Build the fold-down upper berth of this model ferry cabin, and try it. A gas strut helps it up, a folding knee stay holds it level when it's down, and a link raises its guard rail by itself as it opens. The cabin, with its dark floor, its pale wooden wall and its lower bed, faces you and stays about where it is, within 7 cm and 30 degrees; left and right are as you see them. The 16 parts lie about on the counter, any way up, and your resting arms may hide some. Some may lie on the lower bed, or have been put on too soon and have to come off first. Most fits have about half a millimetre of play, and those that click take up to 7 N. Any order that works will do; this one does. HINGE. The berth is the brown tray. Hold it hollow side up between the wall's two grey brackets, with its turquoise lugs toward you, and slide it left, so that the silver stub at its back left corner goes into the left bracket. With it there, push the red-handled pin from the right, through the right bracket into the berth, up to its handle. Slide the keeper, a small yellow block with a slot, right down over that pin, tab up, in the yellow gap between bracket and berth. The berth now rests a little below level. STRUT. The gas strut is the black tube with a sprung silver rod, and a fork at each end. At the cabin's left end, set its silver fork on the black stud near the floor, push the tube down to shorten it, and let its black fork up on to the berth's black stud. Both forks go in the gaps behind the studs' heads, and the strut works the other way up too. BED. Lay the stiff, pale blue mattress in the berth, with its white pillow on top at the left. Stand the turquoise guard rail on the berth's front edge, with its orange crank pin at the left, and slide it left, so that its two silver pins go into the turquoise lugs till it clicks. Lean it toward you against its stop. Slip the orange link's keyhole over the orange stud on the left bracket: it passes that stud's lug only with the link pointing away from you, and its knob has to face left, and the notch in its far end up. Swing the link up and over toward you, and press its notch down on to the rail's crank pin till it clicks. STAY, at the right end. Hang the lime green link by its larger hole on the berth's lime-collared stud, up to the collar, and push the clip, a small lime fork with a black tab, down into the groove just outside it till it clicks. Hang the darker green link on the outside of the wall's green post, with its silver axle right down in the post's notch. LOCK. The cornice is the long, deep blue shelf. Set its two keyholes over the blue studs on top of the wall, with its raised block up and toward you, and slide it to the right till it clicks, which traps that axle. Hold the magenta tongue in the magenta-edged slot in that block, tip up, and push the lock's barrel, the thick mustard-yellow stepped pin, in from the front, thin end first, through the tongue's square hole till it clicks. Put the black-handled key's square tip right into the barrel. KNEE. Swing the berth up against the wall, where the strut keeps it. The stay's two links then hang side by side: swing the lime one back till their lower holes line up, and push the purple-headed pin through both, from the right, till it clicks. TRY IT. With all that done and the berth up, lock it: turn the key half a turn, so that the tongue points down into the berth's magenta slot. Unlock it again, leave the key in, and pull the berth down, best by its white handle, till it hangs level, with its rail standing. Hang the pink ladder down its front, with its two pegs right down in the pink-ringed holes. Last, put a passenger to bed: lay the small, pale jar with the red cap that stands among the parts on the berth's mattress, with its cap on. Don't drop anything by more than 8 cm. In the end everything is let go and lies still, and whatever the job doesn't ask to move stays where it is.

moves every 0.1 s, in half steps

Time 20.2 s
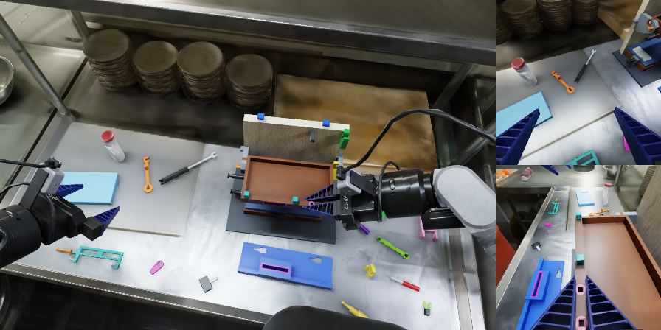C560 R528674326412546512513499599014e613635257 L419668329543558569586498448104e385631217

R499504498504500501490
R499506498506500500490
hold
R500502500506500498490
R500504500508500498490
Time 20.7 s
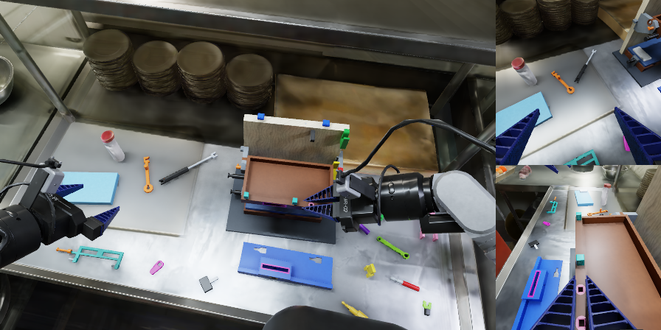C560 R527675326413546514513495599014e614636256 L419668329543558569586498448104e385631217

hold
R500504500504498499490
R500504500506498500490
R500504500
hold
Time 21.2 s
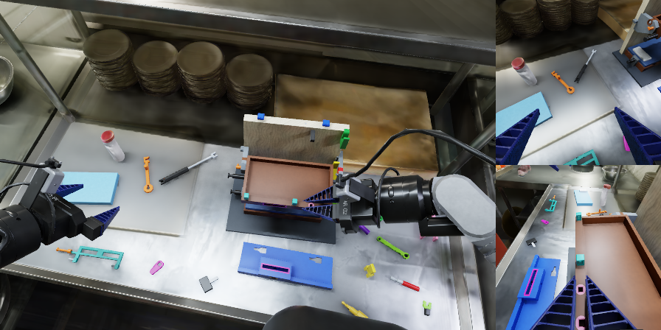C560 R528676327413546515513491599014e614636255 L419668329543558569586498448104e385631217

hold
hold
hold
R499500498502500499514
R499500498502500499512
R499500498500500500509
